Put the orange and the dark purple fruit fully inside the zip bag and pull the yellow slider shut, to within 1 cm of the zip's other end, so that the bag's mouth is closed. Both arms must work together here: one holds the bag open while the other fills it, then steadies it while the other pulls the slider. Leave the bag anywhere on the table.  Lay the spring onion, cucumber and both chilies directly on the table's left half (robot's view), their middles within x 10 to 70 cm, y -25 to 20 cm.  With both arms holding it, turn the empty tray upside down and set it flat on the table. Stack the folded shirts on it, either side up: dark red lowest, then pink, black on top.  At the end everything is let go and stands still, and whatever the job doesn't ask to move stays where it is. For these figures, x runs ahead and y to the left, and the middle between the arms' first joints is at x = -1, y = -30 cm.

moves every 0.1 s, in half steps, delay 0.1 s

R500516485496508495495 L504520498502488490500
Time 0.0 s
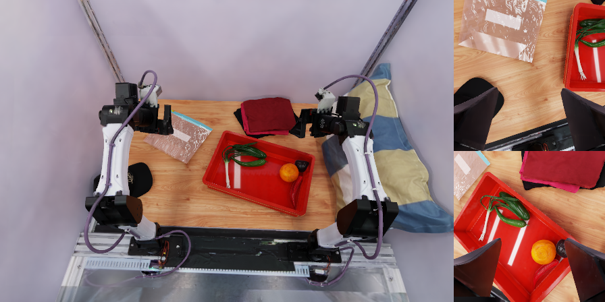C558 R575685392455560566589529535089 L445679386530575559595483474089

R501530471490516491495 L509538496506476478500
R501542458485524487492 L514550496509466470492
R495532454489526485495 L518532505520458465492
R497524453491528484491 L518512521530454463489
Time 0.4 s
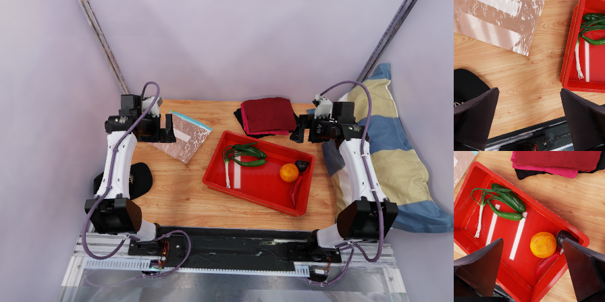C558 R575693388461567563592528527082 L446691382530577557595474485084

R501526454490530482494 L516510526531452462495
R505530456490532482491 L515512528531452460492
R507536456487532481495 L516512530529452461495
R506538454487534481492 L517512530529452461492
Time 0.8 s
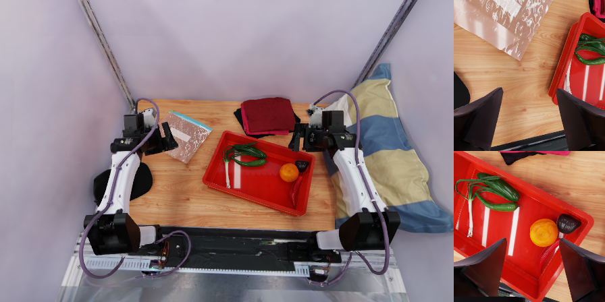C558 R574699381475574562597521514072 L447701380527569567592460504074

R508536453488534483495 L519510529531452460495
R508536453488534483492 L517512528531452460493
R510536452488534483495 L515510528531450460495
R510536452487534481491 L513508529531450460492
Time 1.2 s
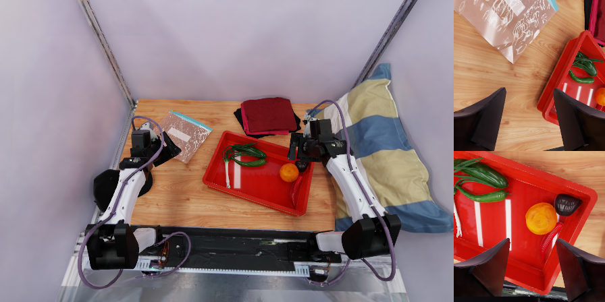C558 R574706374489581557599514500063 L450711379521563575581446522066

R510538452487534481494 L513506529531450460495
R511538449487536481491 L510506528531448460493
R511538449487536481495 L510504528532448460495
R512536449487536481492 L508504527532448460492
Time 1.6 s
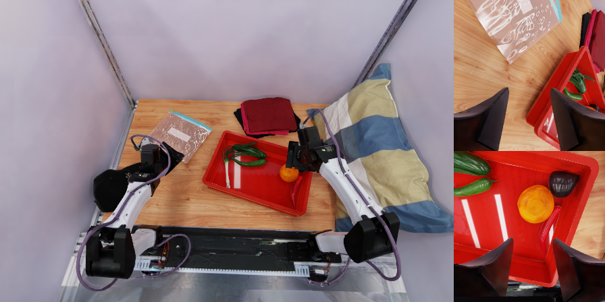C558 R574714366503586550599505487053 L453721378514557581566434535057

R512536449487536481495 L506504528532446458495
R512540449487536480492 L503504527532446458493
R514544448486536478495 L506506528532446458495
R513548446483536477492 L504514524529444457492
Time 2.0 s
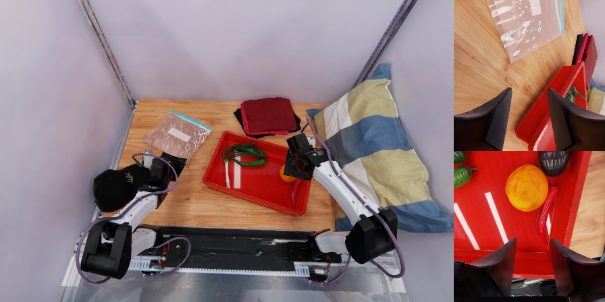C558 R573719359515589543596497473045 L456730378504551586547423544049

R515550445483536477494 L503512523531444456495
R515534460489528481500 L500508524533442455492
R517518475494520485500 L499506522534442454495
R517502488500512489500 L497502523534442454492
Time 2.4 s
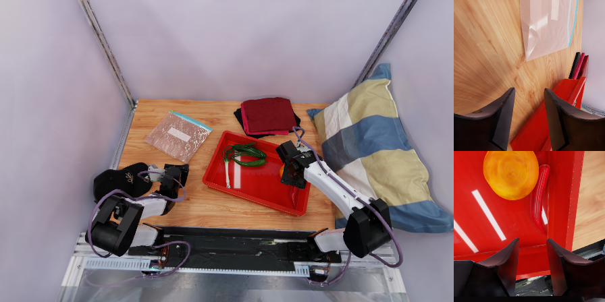C558 R573726353526591533592487462038 L458741376492550587525417550040

R515498494500506491500 L496496521535446456495
R512498493500504491500 L494482522533452461500
R512498493500502491500 L491478524530464469500
R510498493499502492500 L488486523522474480500
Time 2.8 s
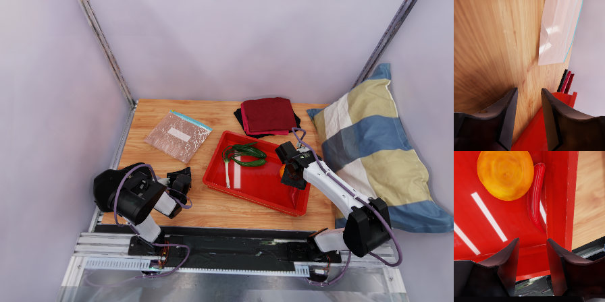C558 R574727352529590532590486459038 L460747377481545587503411546033

R508500494499500494500 L488492523518480486500
R505500496 L491496519513486490500
L493500518510490493500
L494506516507492497500
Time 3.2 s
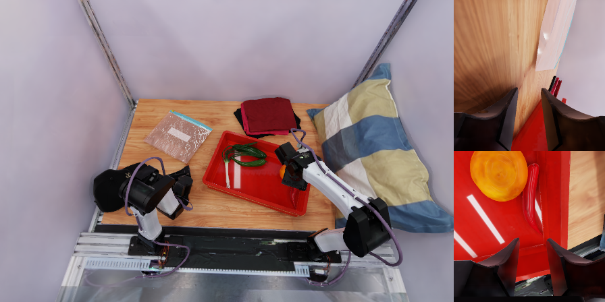C558 R575726352532589532589483458038 L459747379477541589493409540033

L496510515505492498500
L497512512502494499500
L495512509
L496512506
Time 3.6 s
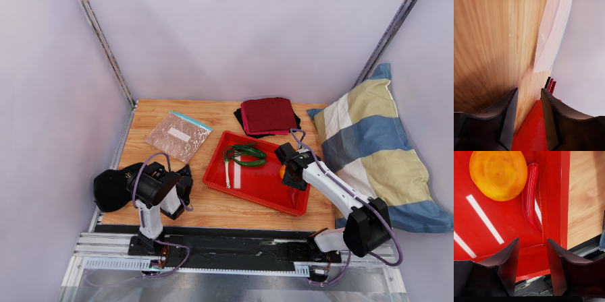C558 R575727351532589532589483458038 L459747381477537590489407536033

L495512504495496504500
L495512504495498504500
L495512504495498504500
L495512504495498504500
L496512502495498504500
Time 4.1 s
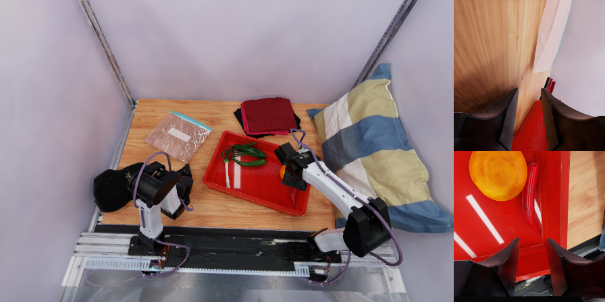C558 R575727351532589532589483458038 L459747381476537590489407535033

L496512500495498504500
L496512495495498504500
L496512495495498504500
L496512495495500504500
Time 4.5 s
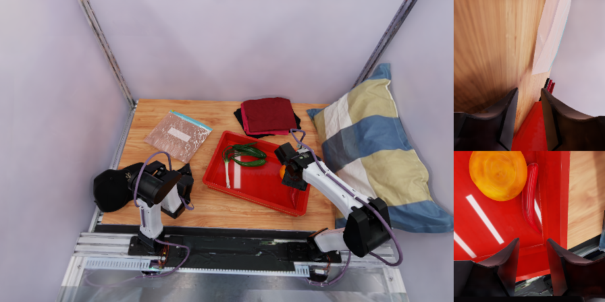C558 R575727351532589532589483458038 L459747382476537590489407535032

L495512493
L497512493
L497510493
R502528505 L496508502
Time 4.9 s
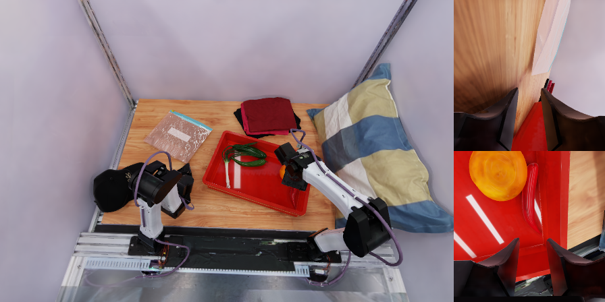C558 R575727351532589532589483458038 L459747382475537590489407535032

R507558510 L494506511
R508584514 L493506518
R513588529 L493504529
R517588543 L497504534
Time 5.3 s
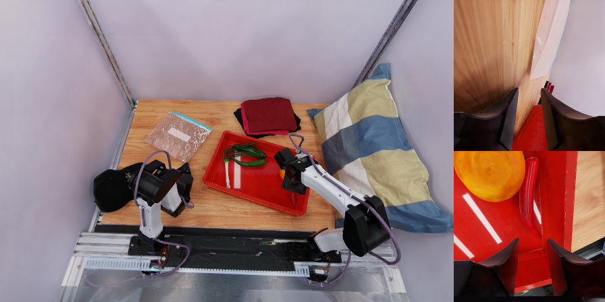C558 R577735350533589530589481459038 L457747384474536589488407535032

R515574548506500504500 L501502537
R510560548507498506500 L502502539496506500500
R500536539507498506500 L502500545497506499500
R496518530505496507500 L498502551498506501500
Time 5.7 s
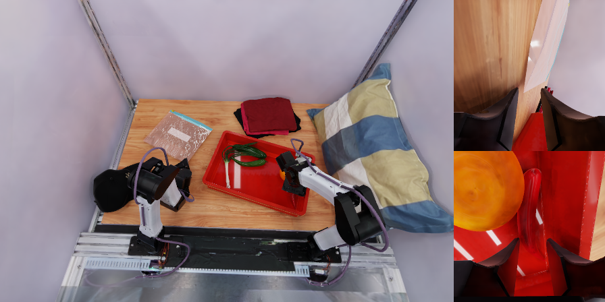C558 R580746353534589529588480458038 L456747390472537589488407535032

R496508521504498505500 L501504537498508501500
R499506512 L506504519496508502500
R500508509499500503462 L511504504496508502468
R501508506499500503462 L512502501496508502468
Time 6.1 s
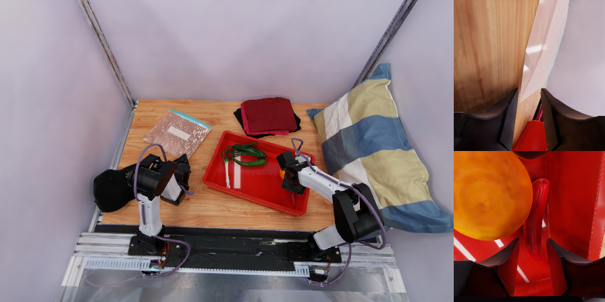C558 R579747356532589532589483458031 L454748395472538588488407536026

R500506504499500503476 L511496504500508500480
R499506503499500503479 L512486508505506496491
R499506503498500501480 L512486508505506496491
R498506501498500501480 L511486506505504496491
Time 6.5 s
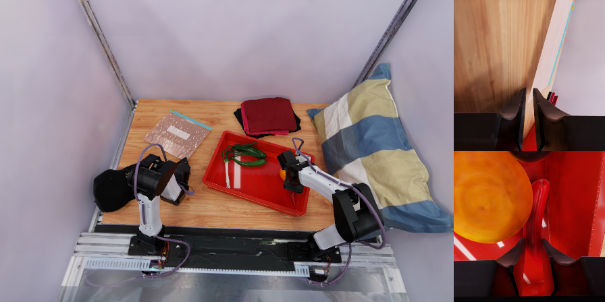C558 R580747356532589532589483458021 L454749394471540587490408539010

R495484502 L511470506513504499491
R491462504 L510454507521504502491
R485436506 L510442507527504501491
R482418510 L504436505529502502491
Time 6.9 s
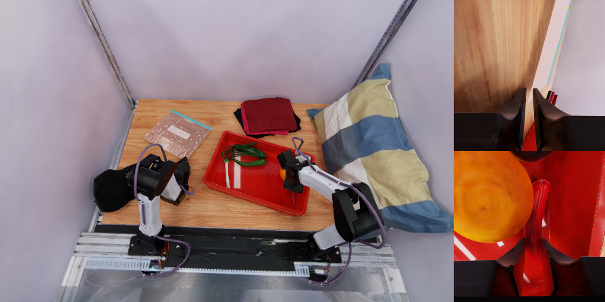C558 R579746356532590531589483459021 L454748395472538588492407537009

R484414509 L500442500529500501492
R485424500 L499448498525498502493
R488434492 L501454497522498501494
R490440491 L501462497520498500495
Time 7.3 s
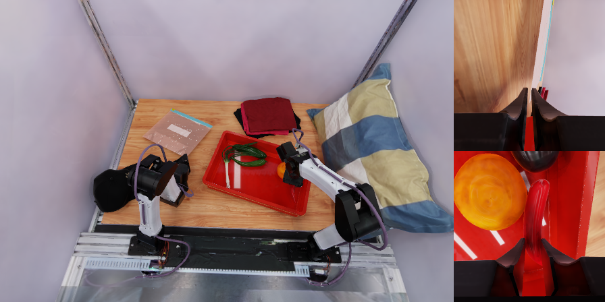C558 R577738359531590531590483459021 L455742396473529592494404528006

R490444493 L500468496517496499496
R489446496 L499472494515496500496
R489450496 L497474493513496499497
R490450498 L497474493513496499497
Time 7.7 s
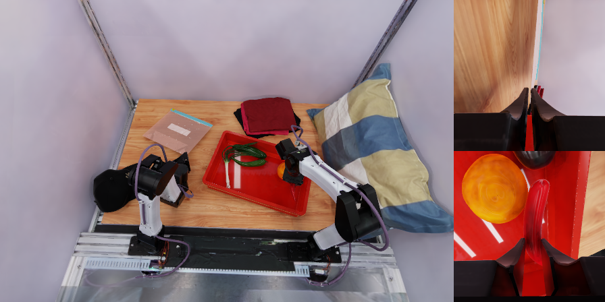C558 R576734359532590529590482459021 L455739396474524593496403524004

R491452500506502499490 L497476493513496499497
R493452499507502501490 L497474493514496498497
R493458499507502501490 L497476493512496497498
R495464498506502499490 L497480493512494497498
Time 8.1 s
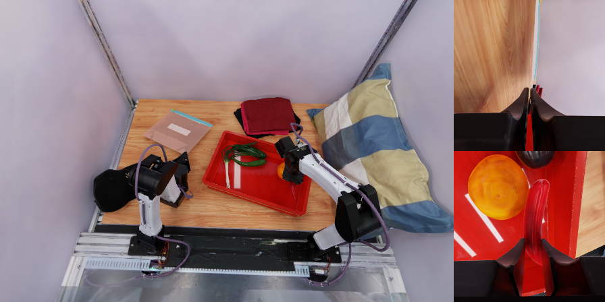C558 R576731359532590529590482459021 L455738396474523594497403523003

R495466498507502501490 L497482493509494496498
R493466499507502501490 L497482493509494496498
R494466501507502501490 L495482493509494496498
R494466501507502501490 L496482495509494496498
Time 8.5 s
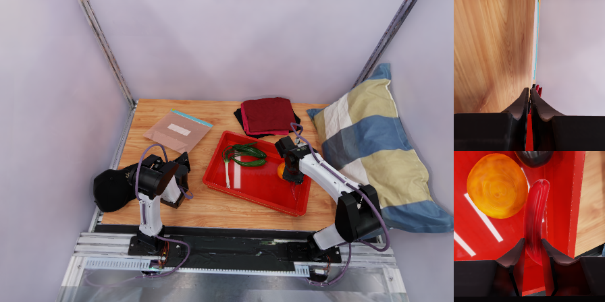C558 R576730359532590529589481459021 L455738396474522594497402522003

R495470502507500501490 L495484498509496496498
R499480498 L494486501507496497498
R503492497 L495490502505496496498
R504500498 L496492502
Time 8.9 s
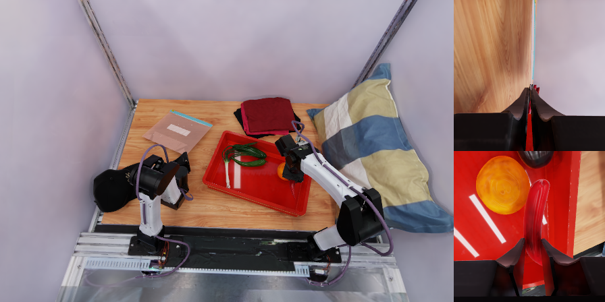C558 R575726359530590532590484459021 L455737395473520594497402519003

R503502501 L497494503
R503502503 L499494503
R503502503 L501496502
R503502503 L501496502
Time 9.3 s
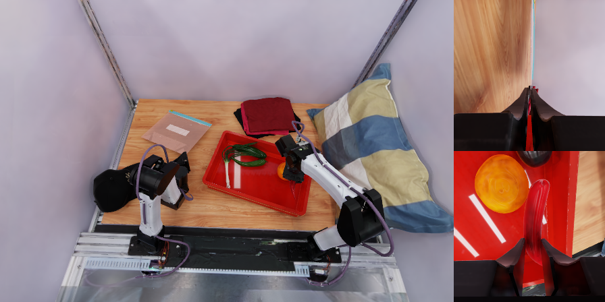C558 R575726358531590531590484458021 L455737395472519594496402519003

L501496502
L501496502
L501496502
L501496502
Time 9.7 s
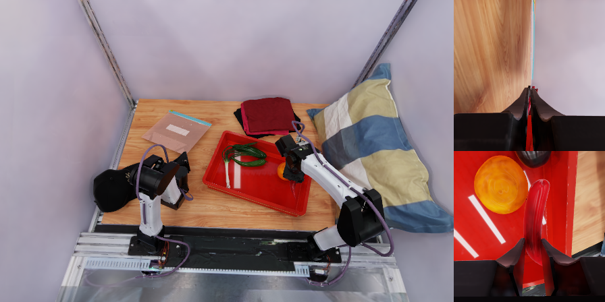C558 R575726359531590531589484458021 L455737395472519594495402519003

L501496502
L501496502
L501496502
hold
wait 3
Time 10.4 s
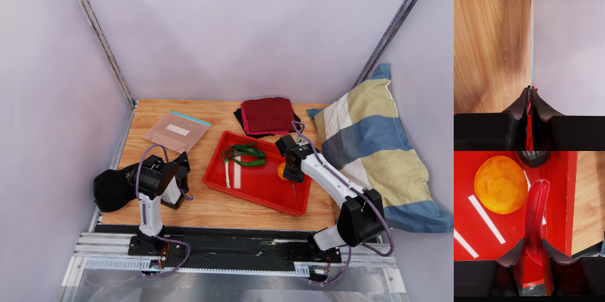C558 R575726359531590532589483458021 L455736395472519594495402519003

hold
R474496492500484500490 L489498514500518500498
R450492481500468500490 L475496527499534503498
R425486469500454500490 L468492536499550503498
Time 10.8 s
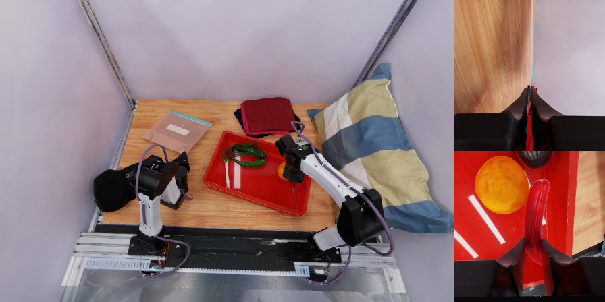C558 R574726359531590532590483461021 L454736396474519595495402519003

R418480464502446499490 L476492535496562506498
R420478461503446501490 L499492533496574506498
R424476461501446502490 L512496532494580507498
R422480462501446502490 L515498528494582507498
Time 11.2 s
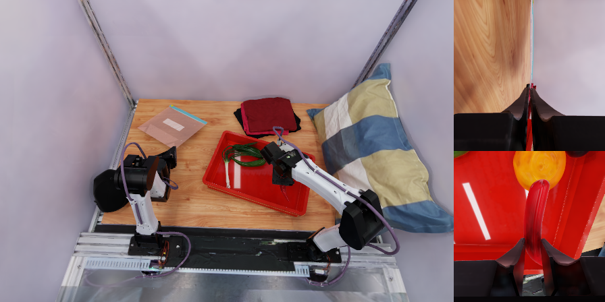C558 R561725354522589539597482486021 L442734403490521597497402520003

R420482463499446503490 L513500525494582507498
R416482463501444506490 L511502519494582507498
R412482464501444508490 L507504516494582507498
R408484464501444508490 L504512514492580506498
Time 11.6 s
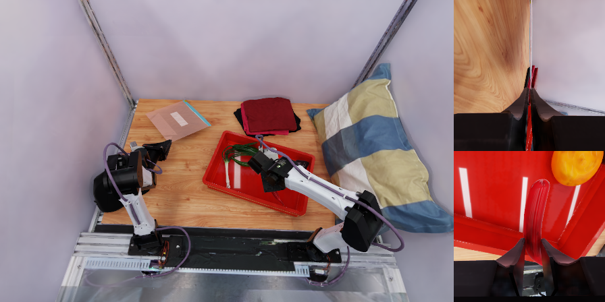C558 R550724348513589543597480513021 L437731410519521596504402521003

R405484463500444509490 L502524510489580505498
R403486464500442509490 L498530505488578503498
R403492464497442508490 L496530502487578501498
R403496464496442506490 L500544491488564499498
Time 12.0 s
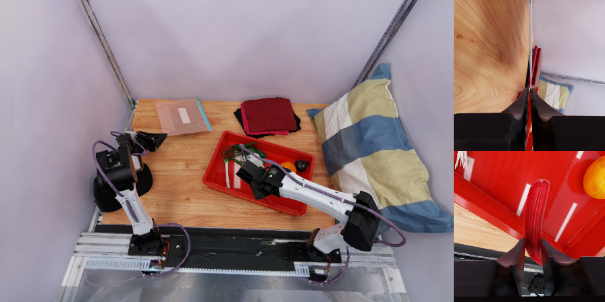C558 R537722343500589546590480539021 L432728417546523586513403519003

R402498462496442506490 L506558484488552499498
R402498462496440506490 L516566471489538496498
R404502461496440506490 L518560472491526495498
R404508461496440506490 L516550476488518499514
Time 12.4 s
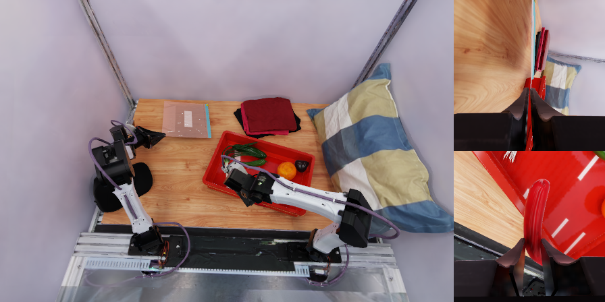C558 R525723338488589544576480562021 L431732419562526574519403519003

R404514461497440508490 L513548479485512505514
R407522462497438508490 L510552483479510507529
R407526462497438508490 L506548489481508513518
R410534463497436508490 L483538472484506514512
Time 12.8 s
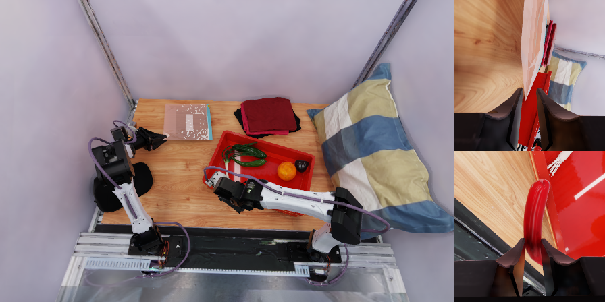C558 R514727334478590538556480580021 L431735416564532570521405524026

R409540461495436509490 L461532452484506514500
R411544461496436511490 L472526440487496510500
R412548460496436511490 L482512444492484508500
R421554460495440509490 L521500458502470505500
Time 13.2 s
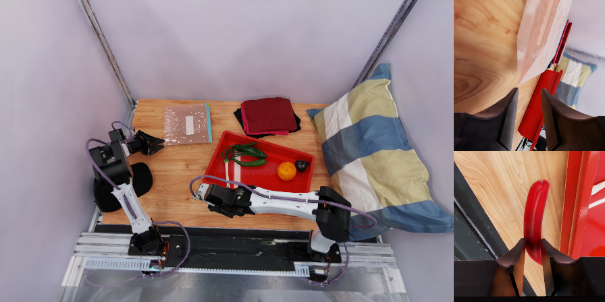C558 R503734330469590530532480593021 L427741411561542567525409533032

R430562461494444507490 L550496476505460502500
R453570468494460507490 L567494499512452501500
R468576472494472507490 L570490515513446501500
R483556477494484507490 L555482522518444501500
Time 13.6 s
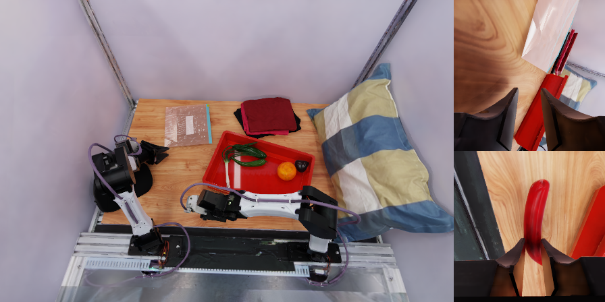C558 R495743327463590523512481597021 L436744403548547574521412542032

R485532480494488507490 L537474525520446500500
R483510481495490509490 L523468527520450500500
R487504480494492507490 L505468526518462501500
R493506479493492505516 L504472520515468500500
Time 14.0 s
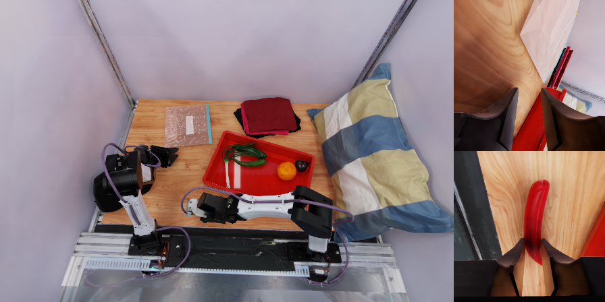C558 R494747327461589522509480598021 L445745403530546583513411544032

R495506478493494503516 L504478514513474501500
R497506479495494502515 L513484505511478500500
R498504486496496502500 L518488501511482500500
R499502494 L516486502511482500500
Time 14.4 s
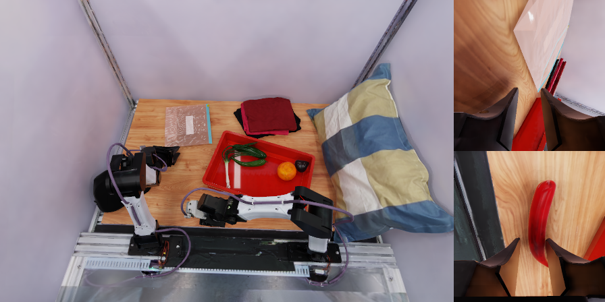C558 R493748325459589519507482598036 L446744405519544587509410544032

L513484501511482500500
R499496503 L513484501511482500500
R501496502 L509484500509486500500
R501496502 L503484503509490500500
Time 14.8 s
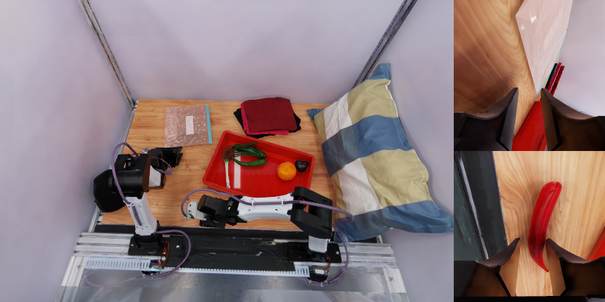C558 R493749324459589518506483598036 L449744404513544589506410543032

R502496504 L499484503509494500500
R502496504 L500486500508498499500
R501496502 L504488498508500499500
L505488498508500499500
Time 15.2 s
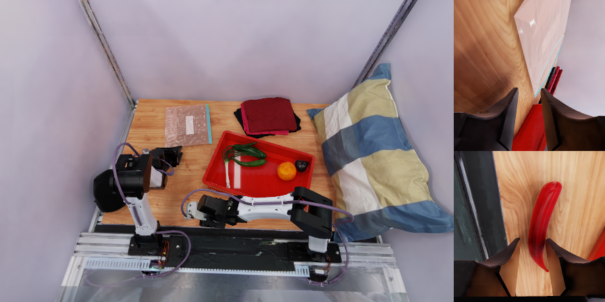C558 R493749324459589518506483598036 L449744405509543590505410543032

L504490498506500499500
L504492500
L503496501
hold
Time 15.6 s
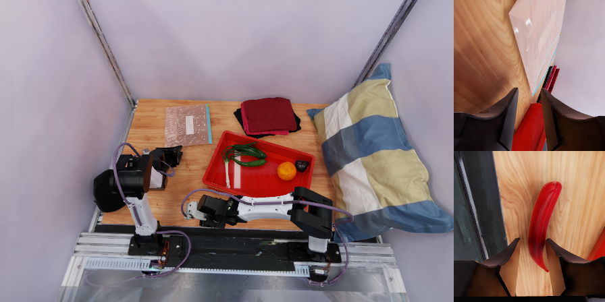C558 R493749324459589518506483598036 L449743405509540591504408540032

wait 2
L501504497
L501504497
hold
L523504497500484500500
L543506494500468500500
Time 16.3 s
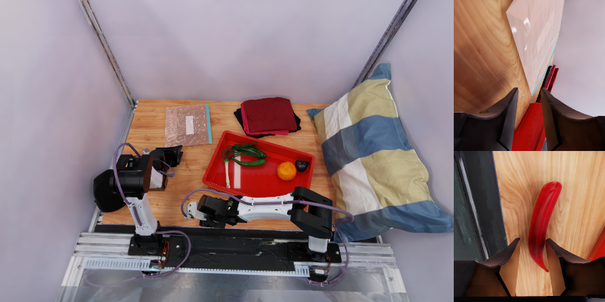C558 R493749324459589518506483598036 L449742405509540591504408540032

R507468501 L554506494501460497500
R512440501 L540502498503454497500
R515414500 L511498504505448498500
R506424504 L490502507504454498500
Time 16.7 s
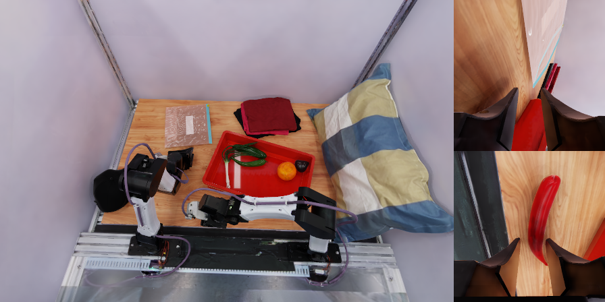C558 R495745324459590518506483598036 L462743402500540592500408540032

R515438515502518504500 L482524519502460499500
R532460523503534501500 L485546531500466500500
R549468533504548500500 L487546530498474501500
R557464540506556504500 L492530521498484501500
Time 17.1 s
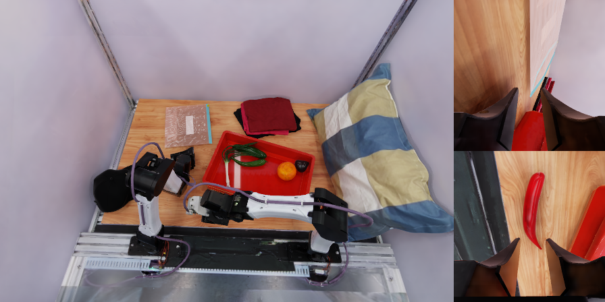C558 R496734325458588521512482598036 L462746404485539591493408538032

R562466547509562505500 L490508513501490502500
R568474546508564503500 L490510511499492503500
R571482547507564501500 L493510510499494503500
R573488547506564499500 L496510511
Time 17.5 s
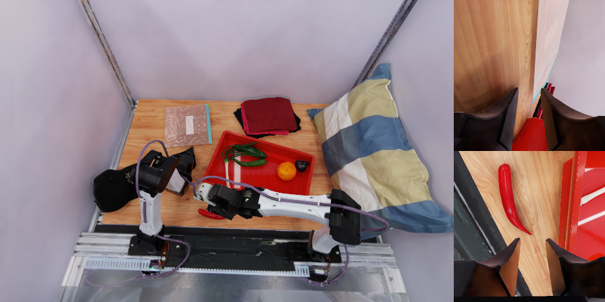C558 R503726330460585535537480591036 L462747405481538591492407537032

R576490548506564499500 L497510508
R575490546507564501500 L498510505
R577494547507564501500 L498508501
R579498546509566500500 L499508498
